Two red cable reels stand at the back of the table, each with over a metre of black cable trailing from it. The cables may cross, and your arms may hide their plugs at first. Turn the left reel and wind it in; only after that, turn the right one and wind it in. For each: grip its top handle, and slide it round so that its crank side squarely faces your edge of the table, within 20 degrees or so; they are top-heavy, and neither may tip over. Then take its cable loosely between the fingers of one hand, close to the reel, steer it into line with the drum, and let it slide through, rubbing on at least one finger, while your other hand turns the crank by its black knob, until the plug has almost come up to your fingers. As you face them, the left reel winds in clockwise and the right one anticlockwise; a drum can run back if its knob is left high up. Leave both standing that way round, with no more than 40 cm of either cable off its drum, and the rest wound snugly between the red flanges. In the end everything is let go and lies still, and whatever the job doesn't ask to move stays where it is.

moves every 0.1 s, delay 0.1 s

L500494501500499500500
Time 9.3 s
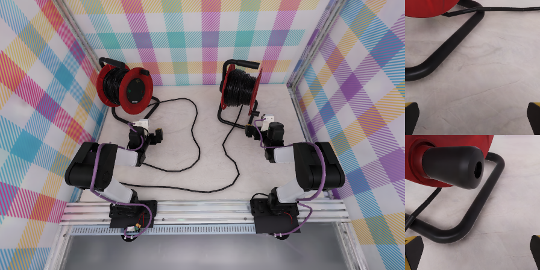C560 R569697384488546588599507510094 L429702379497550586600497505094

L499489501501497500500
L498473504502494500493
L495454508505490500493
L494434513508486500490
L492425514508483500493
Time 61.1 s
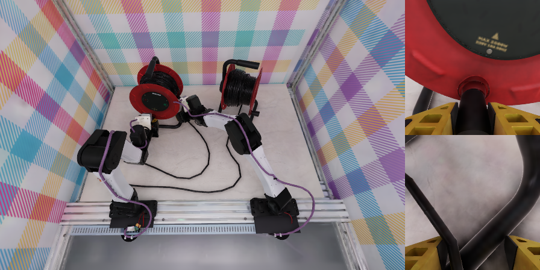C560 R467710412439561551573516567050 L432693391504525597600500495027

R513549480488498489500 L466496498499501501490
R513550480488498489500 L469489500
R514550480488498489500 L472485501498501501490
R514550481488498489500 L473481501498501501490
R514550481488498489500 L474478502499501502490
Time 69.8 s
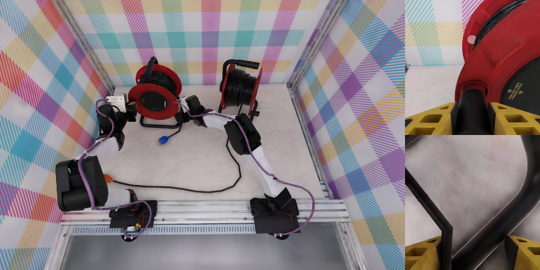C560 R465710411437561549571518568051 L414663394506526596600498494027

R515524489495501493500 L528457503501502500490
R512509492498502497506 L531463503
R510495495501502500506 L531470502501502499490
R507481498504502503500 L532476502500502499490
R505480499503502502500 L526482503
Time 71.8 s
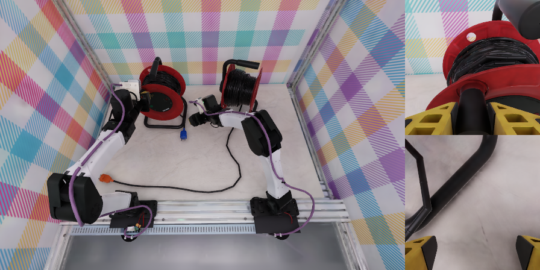C560 R490706402445570545575518564070 L433646393503529596600500497027

R497424505514497511500 L506495504502503499490
R489427513515497512500 L505496504502503500490
R495432504513497511500 L503497503502502500490
R501432497512497510500 L502497503
R505429493512497510500 L502498502
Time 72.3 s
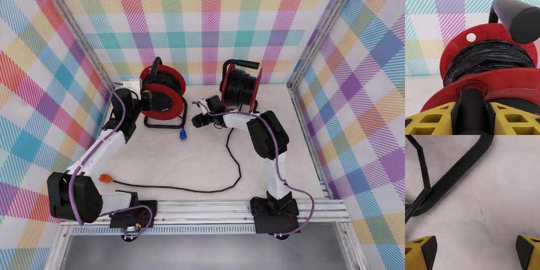C560 R494704398445571544575518563070 L435645394504529596600500496027

R499427501514497511500 L502498502
R496429505514497511500 L501498501
R496434505513497510500
R498438502512497510500
R498438502512497510500
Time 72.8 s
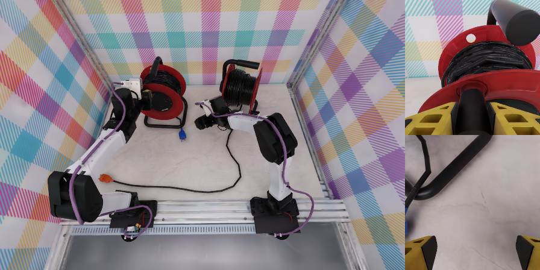C560 R498700393446572543575518564070 L435645394505528596600499495027

R497436503513497510500
R496436505513497510500
R495437504513497510500
R496438504513498510500
R495439505513498510500
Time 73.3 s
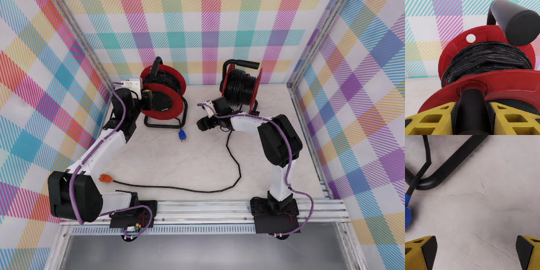C560 R500698390446573542575518564070 L435645394506528596600499494027

R493440508513498511500
R491441511513498511500
R491442511513498511500
R491442511513498511500
R491442511513498511500
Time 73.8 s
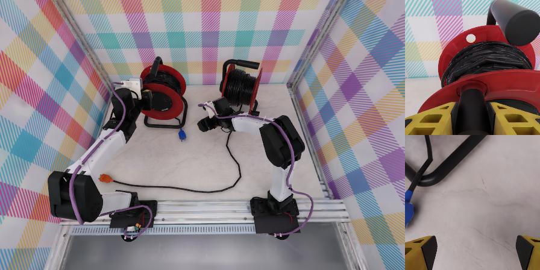C560 R501697389446573542575518564070 L435645394506528596600499494027

R491445511513498510500
R492455511511498508500
R493468510509499506500
R495481508506499504500
R497489506504500502500
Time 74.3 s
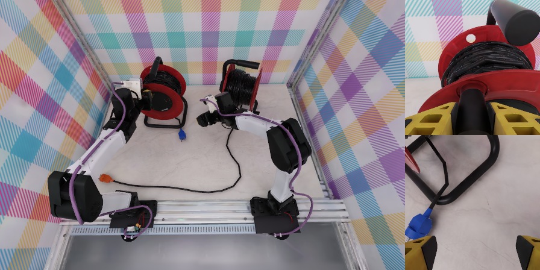C560 R499686390440565547572519567070 L435645394506528596600500494027

R498493504
R499494503
R500497502
hold
hold
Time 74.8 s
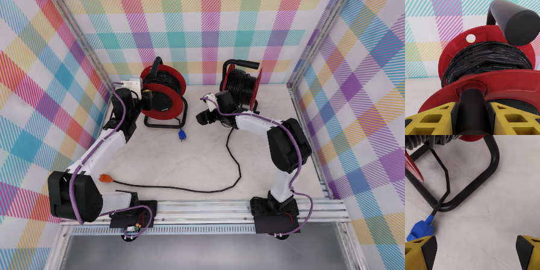C560 R498684392438562548571518568070 L435645394506528596600500494027

hold
R502495496501500499494 L500500500500500500534
R504490492502500500494 L500500500500500500534
R510480484504499500500 L499502500499500500522
R514478476504499499500 L497505499
R515487475502499498500 L497506499
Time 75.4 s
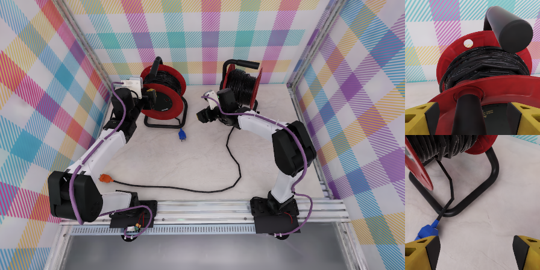C560 R499675391436557552570516569065 L436643395507525597600500493059

R517491477501499497500 L497505492
R521495477500499496500 L496505486
R525495476499498495500 L496504480
R528491479499498496500 L496499471497499500500
R527489483499497496500 L496494464496499500500
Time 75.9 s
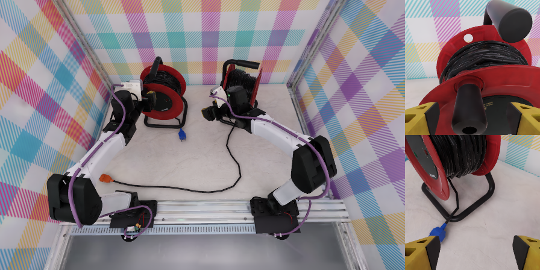C560 R506659385434548558569509571065 L436645392507526596600500493059

R526493485498497496500 L496495460494498501500
R517506487495497495500 L496501470493498501500
R516502489495496496500 L496507476490498501500
R518494491496496497500 L494512480487497501500
R523482493499496498500 L494508478486497501500
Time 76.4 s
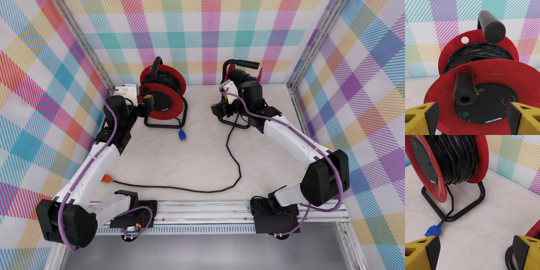C560 R515649383434545560569504573065 L437640382509527596600500491059

R516486492499496498500 L494498481491497501500
R515487495499495498500 L494490487496496500500
R517492500498495498500 L494490491498496500500
R523492505498496498500 L494492494498496500500
R525492511498495499500 L493490495499496500500
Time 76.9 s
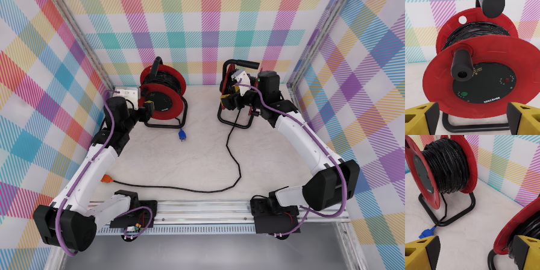C560 R525636385433540563568498573065 L437644378509537593599500490059

R523495515498494499500 L494488496500496499500
R521499520497494499500 L494489496501496499500
R511514515493494499500 L496494497500497499500
R511518516492494499500 L497498498
R514515519493494500500
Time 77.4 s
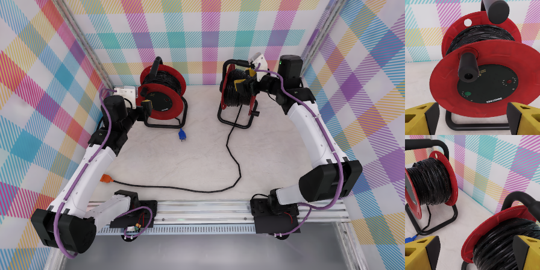C560 R536624392433532567567490573065 L436641377507537593600500493059

R521508525495495500500
R515512520494495500500
R513516521493494500500
R513518524493494501500
R518517530493495501500
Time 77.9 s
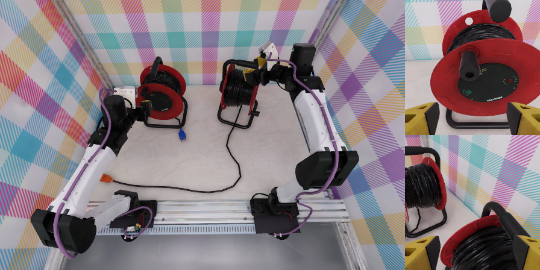C560 R544617401431528566565484575065 L435641376506538592600500494059

R514523524491496501500
R510526522491496502500
R506528520490495502500
R507527522490496502500
R507528521490497502500
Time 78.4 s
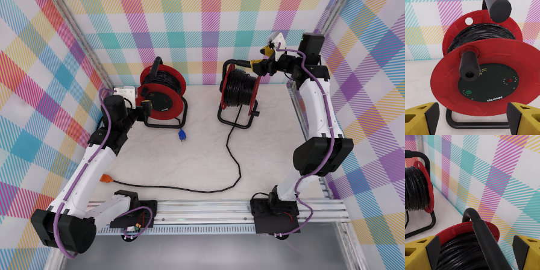C560 R551613410429525566563481575065 L435641376506538592600500494059

R505531517489497502500
R504531515489497502500
R503531514489497502500
R503532514489498503500
R503533514488498503500
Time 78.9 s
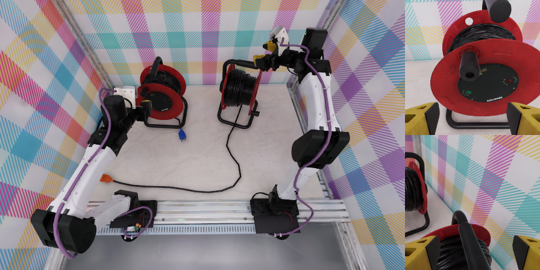C560 R554612414429524566562479575065 L435641376506538592600500494059

R503533515488498503500
R503532514489498502500
R502533511488498502500
R500534508488498502500
R499534507488498503500
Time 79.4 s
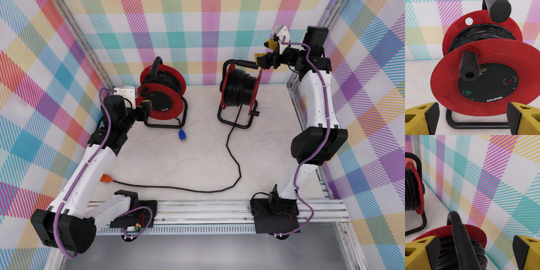C560 R555612417428524566562478575065 L435641376506538592600500494059

R499534507487498503500
R499534507487499503500
R500531507488499502500
R500522504492500502500
R500510501496500501500
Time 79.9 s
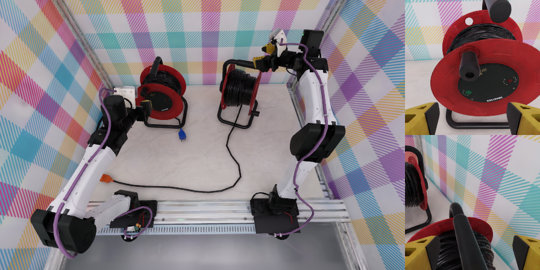C560 R555619418427528563561486578065 L435641376506538592600500494059

hold
hold
hold
R496504502
R493509506499500499500
R488516511499500498500
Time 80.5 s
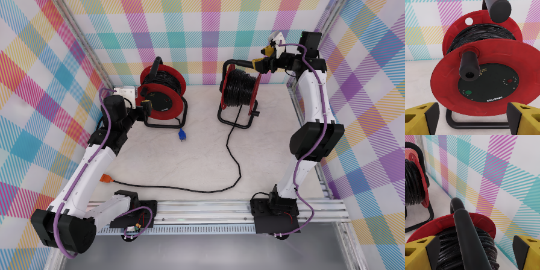C560 R555621419427530562561488578065 L435641376506538592600500494059

R485519516499501497500
R483523518499501496500
R486524518498502495500
R492521516499503494500
R496517513500503494500
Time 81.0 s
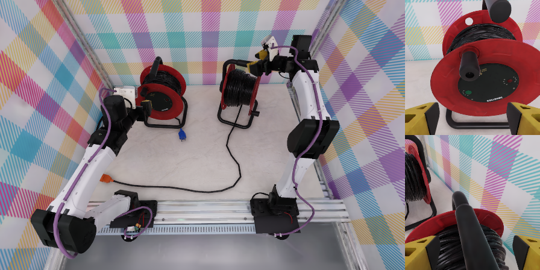C560 R551628421427534559560491579064 L435641376506538592600500494059

R497513511500503494500
R496512509500502494500
R495510508500501494500
R495509507500501494500
R495508507501501494500
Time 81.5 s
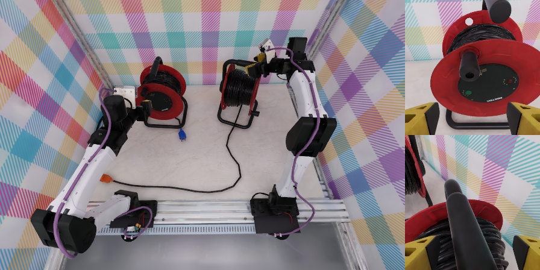C560 R551633423429538559561492578064 L435641376506537593600500494059

R495507506501501494500
R495505506501501494500
R495504506501501495500
R495502506501501496500
R495500505502500497500
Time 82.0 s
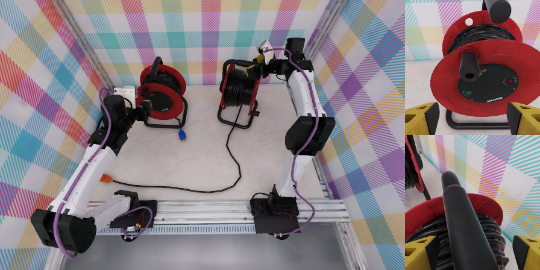C560 R551636424431541559562491578064 L435641376506537593600500494059

R495499505502500497500
R495499505503500497500
R496500504502500497500
R498500503
R500500502
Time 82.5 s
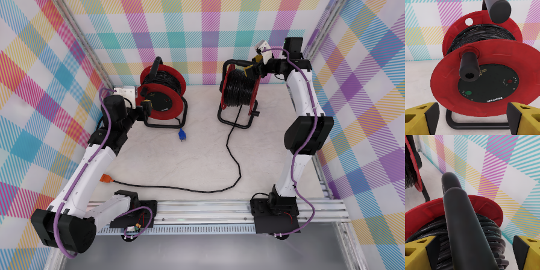C560 R549636424431542559561489578064 L435641376506537593600500494059

hold
hold
hold
hold
R500500500500500500460
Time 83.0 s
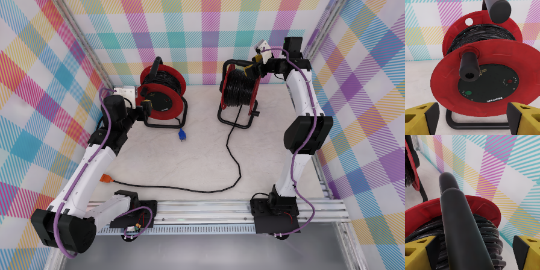C560 R550636425432542560561488578064 L435641376506537593600500494059

R500500500500500500460
R500500500500500500468
R505500503500503501482
R506499504499504501487
R506499504499504501487
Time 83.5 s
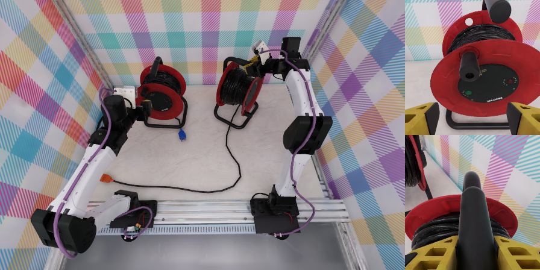C560 R547636424430542557558487581027 L435641376506537593600500494059

R507499504499504501487
R508498502500506501490
R510497501500508501490
R514496499500513501490
R517495496500518501490
R522494492499524500490
R525493489499528500490
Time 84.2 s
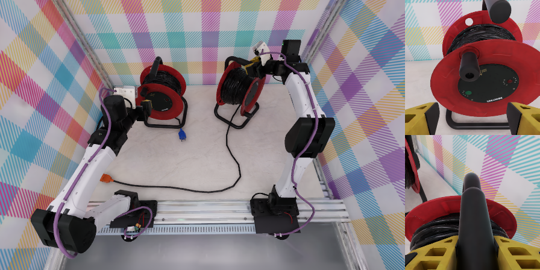C560 R549636424434540564564486575027 L435641376506537593600500494059

R526492486499530500490
R527491484499530501490
R526491483499530501490
R525491483499530501490
R526491482499531501490
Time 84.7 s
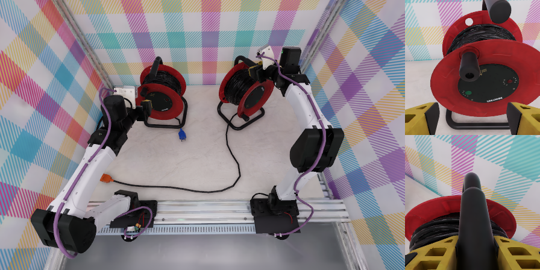C560 R555636420457541580584485553027 L435641376506537593600500494059

R527491481500532502490
R528490481500531501490
R529490482501529501490
R526490483501525501490
R524490484501521501490
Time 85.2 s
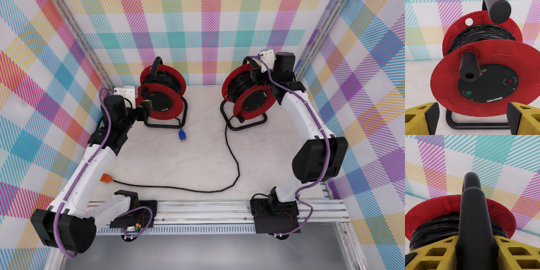C560 R559636416481541589595485528027 L435641376506537593600500494059

R523490484501519501490
R523491483501519501490
R524490481501520501490
R523491483500517501490
R522491483500516501490
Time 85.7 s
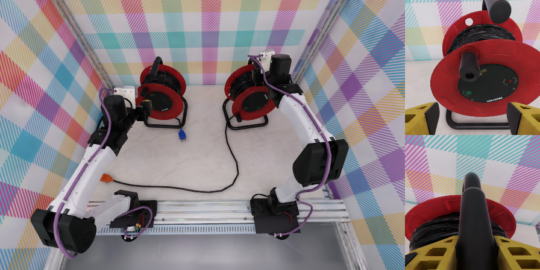C560 R561636415493541591598485514027 L435641376506537593600500494059

R522491482500515501490
R520491482500513501490
R518491483500511500490
R517492483500510500490
R516492483500509500490
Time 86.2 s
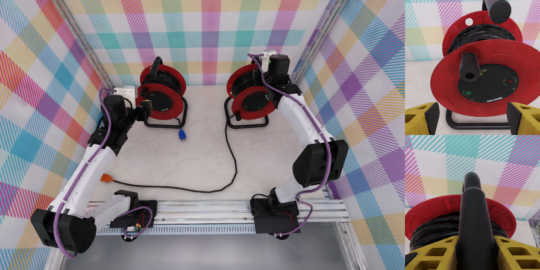C560 R563635415500540591599485507027 L435641376506537593600500494059

R515492483499508500490
R514493483499507500490
R514493484499507500490
R514493484499507500490
R507496492500503500521 L506504500
R500499500500500500521 L512507500
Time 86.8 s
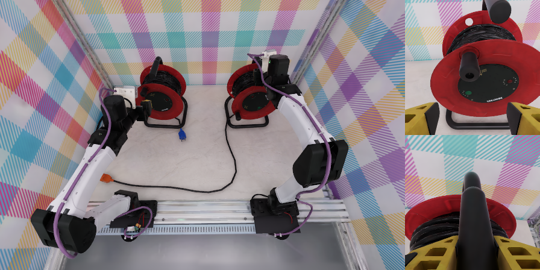C560 R563635415501540592599486505029 L435641376506537593600500494059

R500498500500500499514 L524515499499499500500
R499497499 L530523499497497501500
R499497499 L524526499496496501500
R498495499501498499500 L520532499495494501490
R498492500502498499500 L520534498495492501490
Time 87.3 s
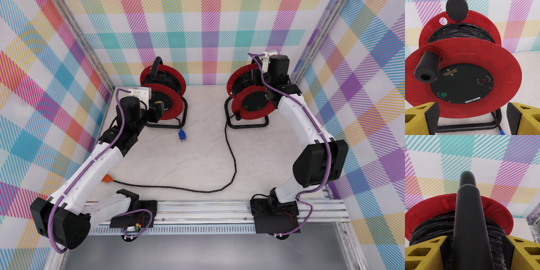C560 R564635415502540591599486503046 L448643376511537592599500488057

R498490500502498499500 L527536498495493501495
R498490500503498498500 L519531498496493501500
R497484499504497498500 L516530498497492501500
R496478498506497498500 L517529498497492501500
R495472497508497498500 L526533497497493501500
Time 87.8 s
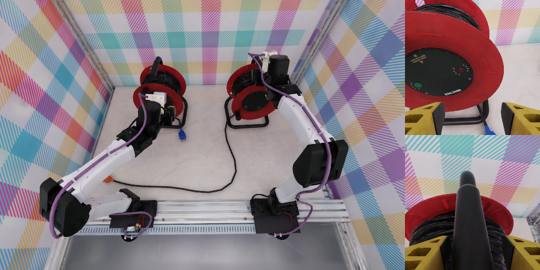C560 R564635415502540591599487503046 L461651377509541591600499490050

R495471496508497498500 L518530497496494502500
R495465491510497499500 L517527498497493502500
R495459485511497499500 L518524498498493501500
R495454479513497499500 L527526498498494501500
R495457480513497499500 L520518499499494500500
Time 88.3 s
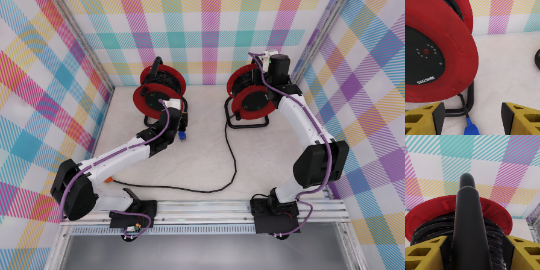C560 R564633414502539592599487503046 L473662376508546589600501491050

R494468475511496499500 L520513501500493500500
R493481472509496499500 L522512502500493499500
R493490468507496499500 L530517501500494500500
R493486474507496499500 L521517499499494501500
R494489475508496500512 L519518498499494501500
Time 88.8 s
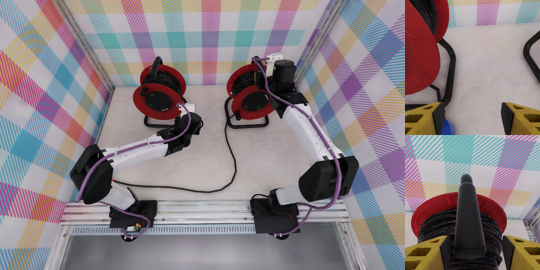C560 R564630405501535594599487503046 L487669376507548587600500492050

R494496474509497501512 L521517499499493501500
R494507469507496502506 L528522499498494502500
R493499476508496502500 L519521498498495503500
R494497478509496502500 L516524496497495504500
R494500478510496503500 L517525497497494504500
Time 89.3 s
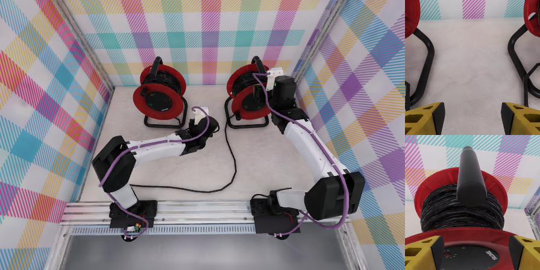C560 R565638395501535594599489503058 L500675376507549587600497493050

R494509474508495503500 L525528497497494505500
R493502480508495502500 L516528494496495507500
R492501483509495503500 L513530493495495508500
R493504484509495503500 L514530494495494508500
R494513480508494503500 L521532495496494508500
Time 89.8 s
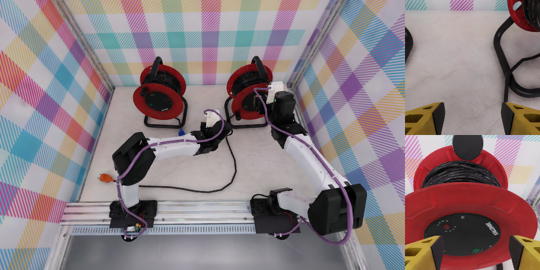C560 R567648388501534594600492502058 L513681377508551586600494495050

R493505485508494503500 L513531493496495509500
R494505486509494503500 L510534492495496510500
R495507485510494504500 L510534494495495510500
R496515482509494504500 L516535496496495509500
R498517482508494504500 L513544496496495510500
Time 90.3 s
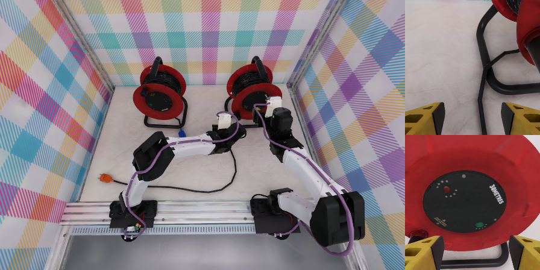C560 R567661380498534594600495503058 L526688377507553584600492496050

R498514484509494504500 L507549496496496511500
R496503489510494503500 L497542497496496512500
R495495493510494502500 L490540499497496511500
R494488497511494502500 L487535500498496510500
R494487497510495501500 L486532501499496509500
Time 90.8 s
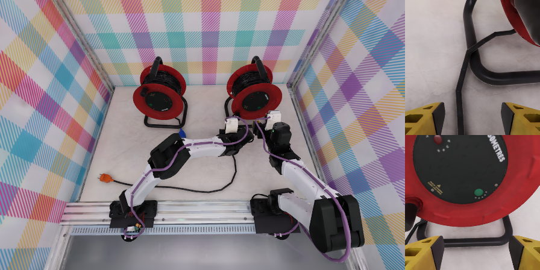C560 R569672375496534594600499504058 L534700378506556582600494497050

R494487498509495501500 L487531501500497508500
R494484499508495500500 L488527501500497507500
R493484499507495500500 L488524501501497506500
R494485499507495500500 L487525500500497507500
R494486499506495500500 L486527499500497508500
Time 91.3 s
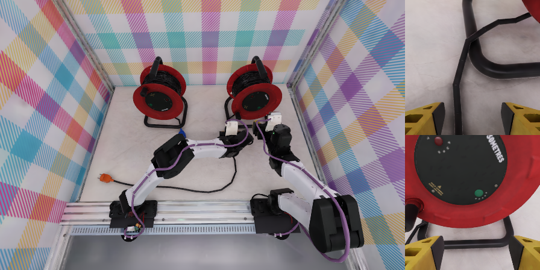C560 R569672374495531595600500505058 L534705378505557582600495497050

R495488499505496500500 L485526498499497508500
R497493499503497499500 L484525498499497508500
R498498499 L484524498499497508500
L484525497500497508500
L483527497499497509500
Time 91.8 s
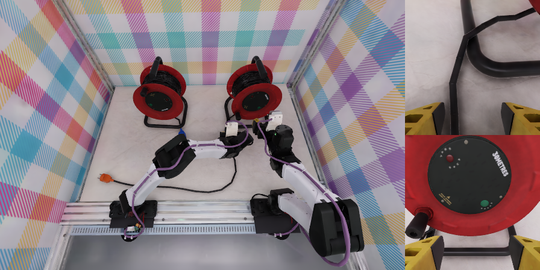C560 R567669374491526596600501509058 L535707378506556583600494497050

L482527497499497509500
L481526497499497509500
L482524496499497509500
L481524496499497510500
L481525496498497510500
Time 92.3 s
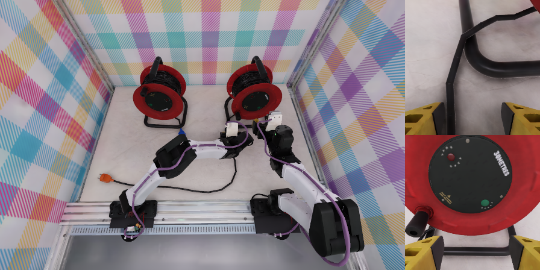C560 R567669374491526596600500509058 L535707379506556583600493497050

L480525496498497510500
L482523496498497509500
L485516497499498507500
L491506499499498505500
L492506498499499504500
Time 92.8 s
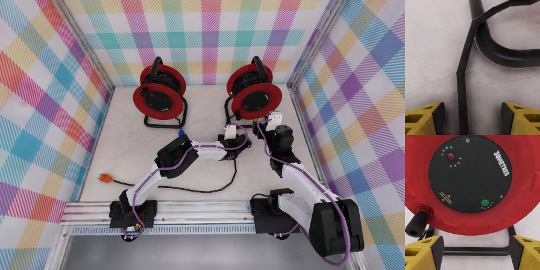C560 R567669374491526596600500509058 L532712378502556583600498499050

L494506498498500504500
L494506498498500503500
L495505498498500503500
L496506498498500503500
L497505498
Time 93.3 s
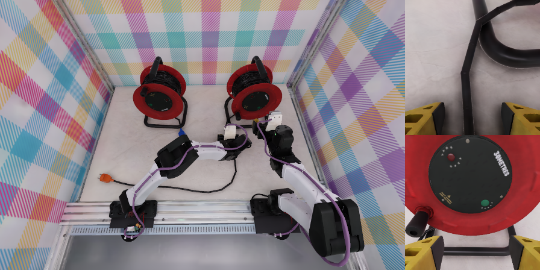C560 R567669374491526596600500509058 L532712378500556583600499500050

L498504498
L499504498
L499504498
L499504499499501501460
L499504499499501501460
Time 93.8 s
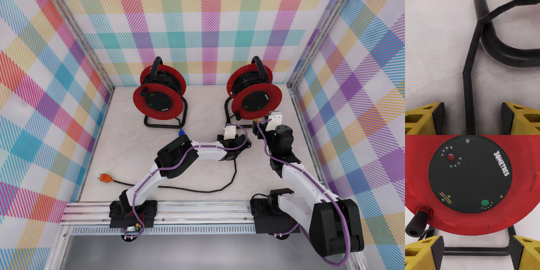C560 R567669374491526596600500509058 L531712378500555583600500501040

L499504499498501501476
L500504499498501500495
L500504498
L500504499
L500504499
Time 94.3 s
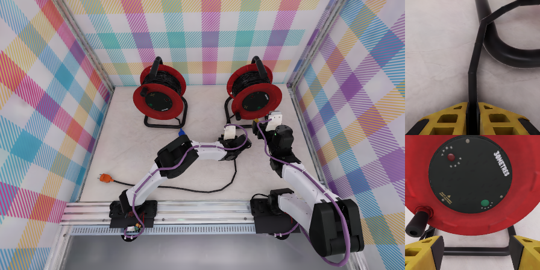C560 R567669374491526596600500509058 L531712378499555583600500501008

L500495499
L500486499
L495472499
L491459499498502501500
L490456506498508499500
L492454515499514495500
L499455526500520490500
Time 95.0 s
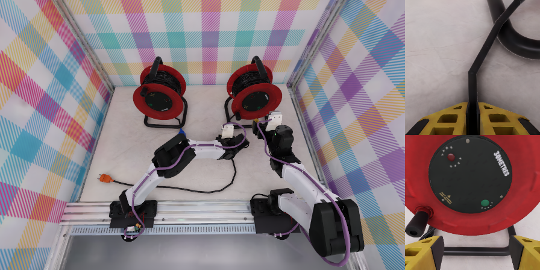C560 R567669374491526596600500509058 L525712377497561579600508498008

L509454534502525486500
R494504501 L517454537503528483500
R489507502 L521454536504531482500
R479514504 L523454535504532482500
R470520506 L522453534505533482500
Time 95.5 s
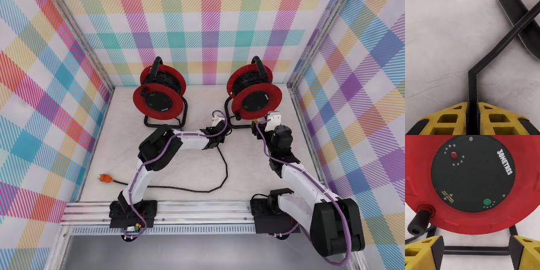C560 R565670374490527596599499510058 L517712386516570570597503475008

R467521508 L522453533505534483500
R469516509504504501500 L521454531506534483500
R472510511506506502500 L522454531506533484500
R475505510507506503500 L524454531508530484500
R483500509507506504500 L528455527509524486500
